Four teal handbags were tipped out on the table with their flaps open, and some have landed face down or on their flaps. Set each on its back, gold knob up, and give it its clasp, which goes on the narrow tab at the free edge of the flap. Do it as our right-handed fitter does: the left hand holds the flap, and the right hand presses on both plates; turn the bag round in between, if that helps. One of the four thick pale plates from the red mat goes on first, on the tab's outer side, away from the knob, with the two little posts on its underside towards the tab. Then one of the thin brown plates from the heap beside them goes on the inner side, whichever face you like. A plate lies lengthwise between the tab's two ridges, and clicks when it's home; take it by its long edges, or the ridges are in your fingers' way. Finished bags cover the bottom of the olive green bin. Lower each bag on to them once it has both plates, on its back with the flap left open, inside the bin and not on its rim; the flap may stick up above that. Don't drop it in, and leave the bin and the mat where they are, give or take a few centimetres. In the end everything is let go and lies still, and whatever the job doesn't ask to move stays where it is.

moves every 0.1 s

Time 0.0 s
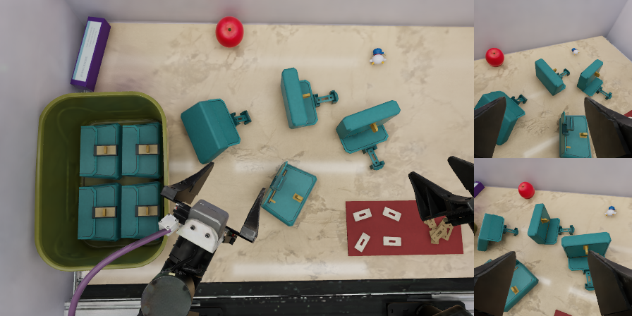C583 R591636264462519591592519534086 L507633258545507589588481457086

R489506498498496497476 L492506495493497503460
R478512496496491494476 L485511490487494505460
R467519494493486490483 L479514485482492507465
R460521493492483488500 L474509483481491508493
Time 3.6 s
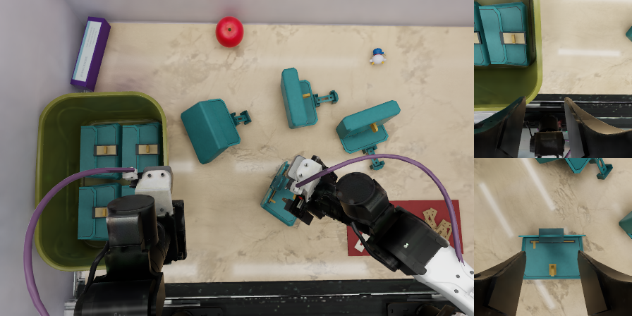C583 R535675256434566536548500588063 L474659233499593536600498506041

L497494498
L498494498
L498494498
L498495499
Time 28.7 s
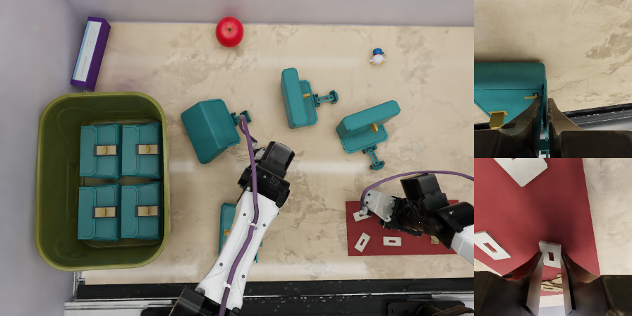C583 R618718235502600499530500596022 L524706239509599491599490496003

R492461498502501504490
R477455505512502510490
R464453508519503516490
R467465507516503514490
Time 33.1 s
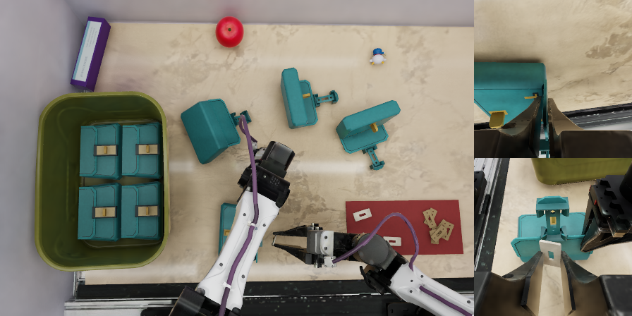C583 R528690225401515506506502600022 L523706239509599491599490496003

R496486501503499504490
R499492500
R500495500
R501496500
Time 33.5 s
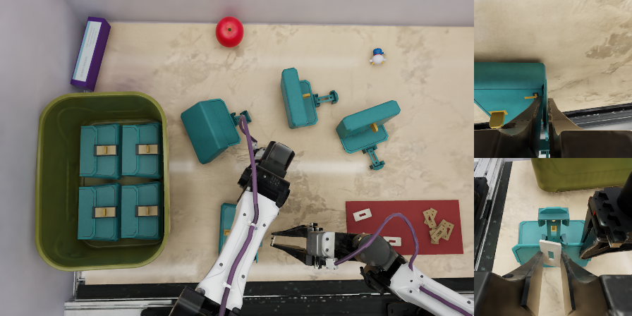C583 R527688225401513505505501600022 L523706239509599491599490496003

R501497501
R501498500
hold
R501502500
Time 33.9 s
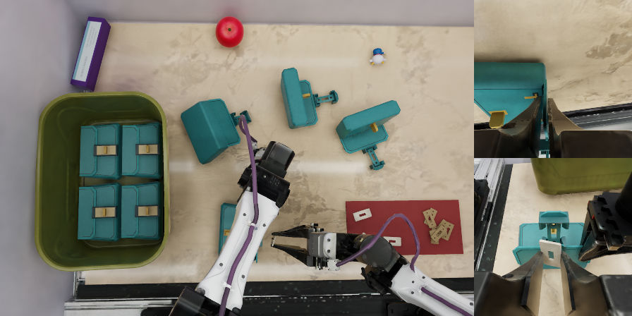C583 R527687225401512505505500600022 L523706239509599491599490496003

R501502501
R501502500
R501502500
R501502500
R501502500
R501502500
R501502500
R513501500499503499490
R526500499499505499490
R537504496497508493490
R544512498494511486490
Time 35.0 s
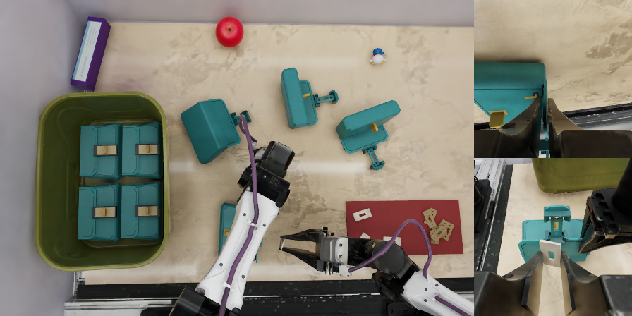C583 R532685224401512507507500600022 L523706239509599491599490496003

R538520499492512479490
R534531499491512474490
R532543499489511469490
R531548498488509466490
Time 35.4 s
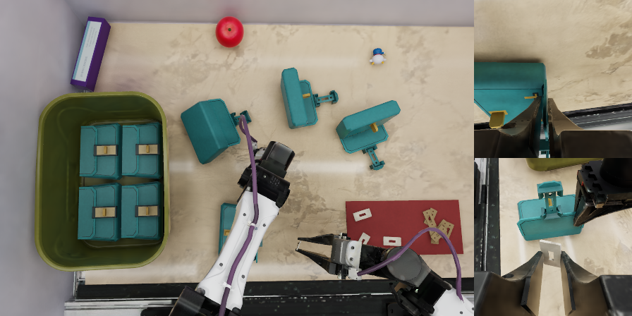C583 R542685223406530516518504598022 L523706239509599491599490496003

R529541499490507466490
R528535498492506467490
R529533495493504467490
R530533493493503467490
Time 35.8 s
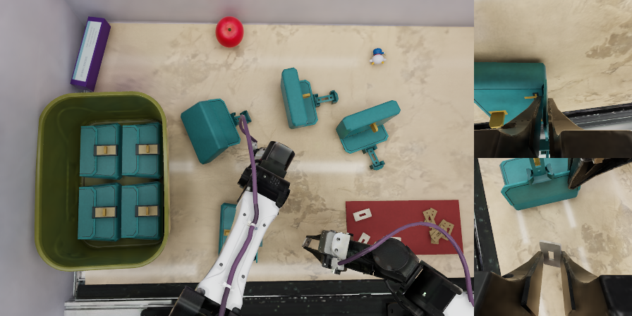C583 R548692224418555518525505597022 L523706239509599491599490496003

R531532493493501466490
R531532493494500466490
R531533493493498465490
R532535491493497465490
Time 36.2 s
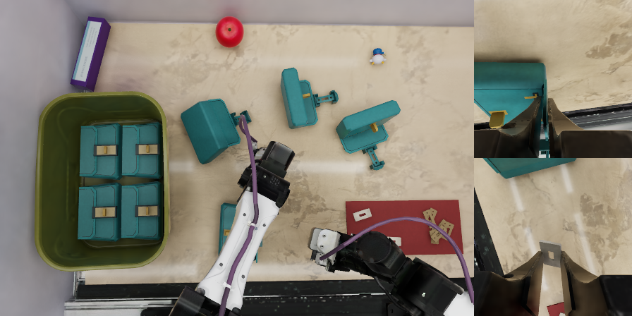C583 R553696223435575516526503596022 L523706239509599491599490496003

R533533491493496465490
R533530491494494466490
R533528491495493466490
R534526491495492466490
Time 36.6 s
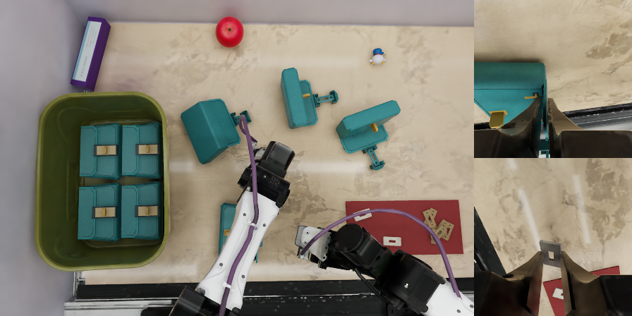C583 R559702222457590510523500597022 L523706239509599491599490496003

R534526491495491467490
R534524491494490467490
R534526491494489467490
R533527491494489468490
